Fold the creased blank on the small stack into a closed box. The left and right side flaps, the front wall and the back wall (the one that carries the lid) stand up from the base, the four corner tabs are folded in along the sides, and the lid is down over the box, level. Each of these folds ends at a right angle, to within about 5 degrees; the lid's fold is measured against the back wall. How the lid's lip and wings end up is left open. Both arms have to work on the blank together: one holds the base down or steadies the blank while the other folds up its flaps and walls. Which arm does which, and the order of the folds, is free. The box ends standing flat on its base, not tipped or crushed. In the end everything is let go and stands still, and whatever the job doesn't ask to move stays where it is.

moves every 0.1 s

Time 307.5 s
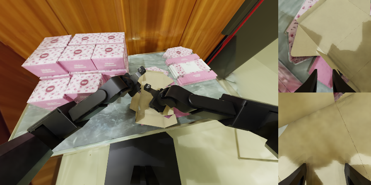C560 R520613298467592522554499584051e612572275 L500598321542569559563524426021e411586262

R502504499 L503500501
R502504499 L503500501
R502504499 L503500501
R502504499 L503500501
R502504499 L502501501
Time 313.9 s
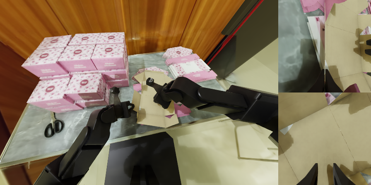C560 R523603297470594519555500583020e615564279 L494606290558565549578439488001e422603213

R512461503506500508500 Le503501494
R517465508507502507500e526470493 Le504501494
R521474511509502510500e533470481
R526483512511501511500 L501501498
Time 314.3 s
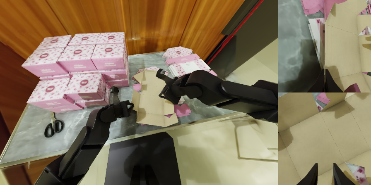C560 R530593301459587528556500583020e625554274 L494606291558564550578439488001e422603212

R530493507507503508500 L501501498
R529494507507504509500
R527492510508503512500
R529495509506504507500
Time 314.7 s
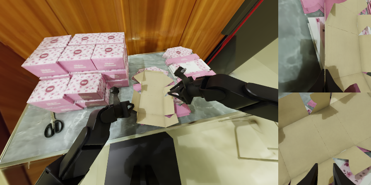C560 R541590303449577537559500581020e637546260 L494606291558564550578439488001e422603212

R531504516505505504500
R523509520505502506500
R529514521503504503500
R530518525502504501500
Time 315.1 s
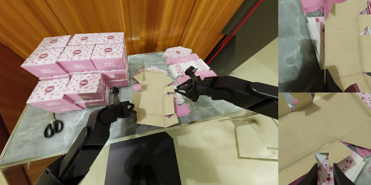C560 R552592311444572542560500580020e644538254 L496604292558564550578439488001e424601214

R523521523
R521521523 Le504501495
R514522518 Le505502495
R506522514e495517502
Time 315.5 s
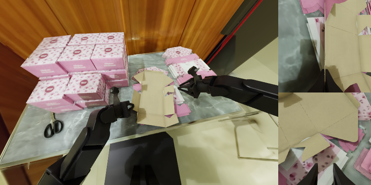C560 R560600318446572543562499579020e644539253 L496603292558564550578439488001e425602213

R494521507e493521504
R488515504
R484501505
R481496504
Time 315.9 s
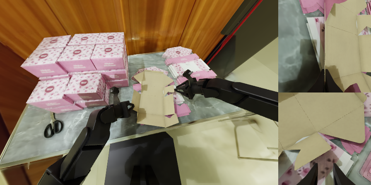C560 R557606320446573543563500578020e641544255 L496603292558564550578439488001e425602213

R476490503
R475485503
R475481503503498502500
R477480504503498502500
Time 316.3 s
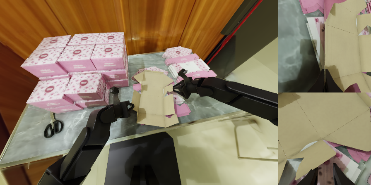C560 R552605320448574542564501577020e639547258 L496603292558564550578439488001e425602213

R479482503503497503500
R482484503503498503500
R484486504503498502500 Le505501496
R483486504504498502500 Le505502495
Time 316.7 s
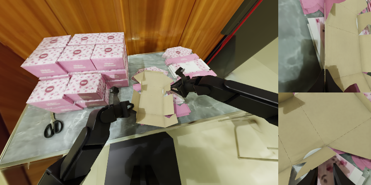C560 R549604321448574542563501577020e638549260 L495604292558565550579440487001e425602213

R483485504504498503500
R483486502503498502500
R487487502503498502500
R488488502503498503500
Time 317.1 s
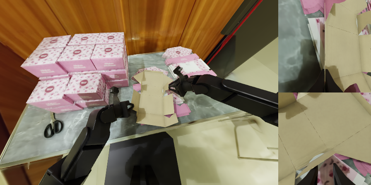C560 R546602321448574542563501577020e636550262 L495604293558564550578439488001e426602212

R492490501503499502500
R492490501503499502500
R491490501503498502500
R492490501503498502500
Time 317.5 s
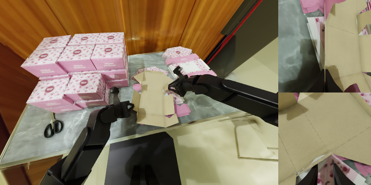C560 R545602321447573542563501578020e636550262 L496604292558564550578439488001e427602212

R493491502
R496494502
R498496501
R500498501
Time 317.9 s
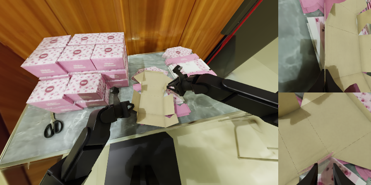C560 R544600321446572543562500578020e636551262 L496604292558564550578439488001e427602212

hold
hold
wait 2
R507504501499502497500
R513508502499503493500
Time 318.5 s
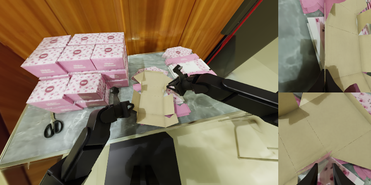C560 R545600322447572544563499578020e636551262 L496604292558564550578439488001e427602212

R517506496499501496500
R518503488499499502500
R525506476499499503500
R525509466499498503500
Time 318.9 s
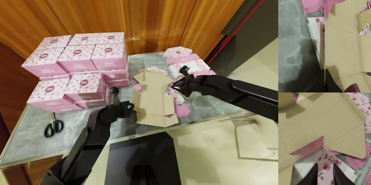C560 R550601317445570546562497579020e639547255 L494606291558564550578439488001e425604210

R517511465498498503500
R508510465499498503500
R500511461501497503500
R499512460499497502500
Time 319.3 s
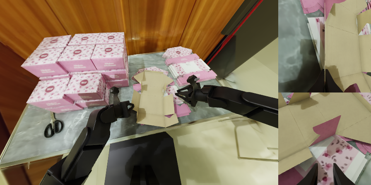C560 R554600308440564547559497580020e645541249 L496604292558564550578439488001e427602212

R497513463496497501500
R495512469497498501500
R490510474497499501500
R488509477496499500500
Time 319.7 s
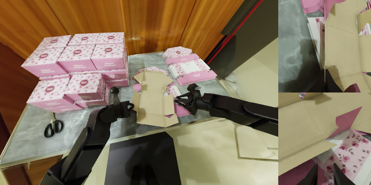C560 R552601300438563547558497581020e645541246 L496604292558564550578439488001e427602212

R484503486497499500500
R480501489496499501500
R480500491497498501500e494519502
R486500493e495514500
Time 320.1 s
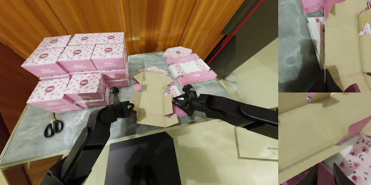C560 R546600298438564545558498582020e643545248 L496604292558564550578439488001e427602212

R490500496
R492502495
R491502496
R491501497
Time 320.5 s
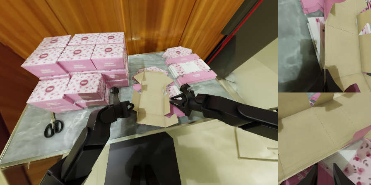C560 R543600298438565545558499582020e642549249 L496604292558564550578439488001e427602212

R491500497
R493501497
R495501498
R497502498
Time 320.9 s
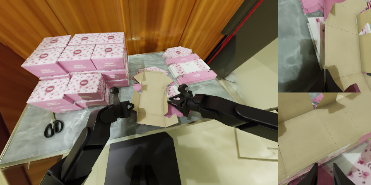C560 R541600298438565544557499582020e641551250 L496604292558564550578439488001e427602212

R499502498
R499502498
R499502498
R499502498
R499502498
R499502498
R499501498
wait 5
R506506501499502497500
R512510502499504494500
R517506495500502497500
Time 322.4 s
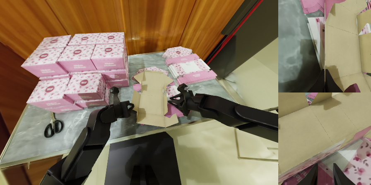C560 R543600299441566546560497580020e642550249 L496604292558564550578439488001e427602212

R521501487500499501500
R527502475499500502500
R526501469501502504500
R519501466500501504500
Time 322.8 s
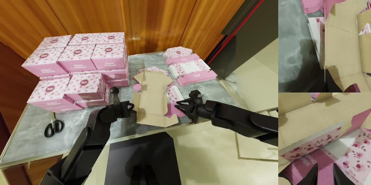C560 R548601289437561548560499580020e645542241 L494606291558564550578439488001e425604210

R513504463501501504500
R508504462503503505500
R503508463499503503500
R497505472
